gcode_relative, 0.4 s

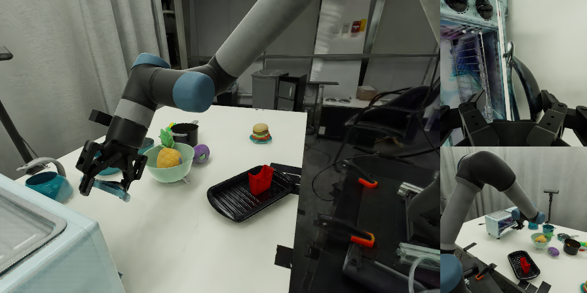R 601 354 138, -2 62 -78, 3 -78 -62, 73. Camera 187 495 421, 53 -71 -46, -81 -59 -4

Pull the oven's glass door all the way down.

G91 G1 X1.3 Y-11.4 Z-15.5 A4.5 B0.0 C-3.4 S73.3
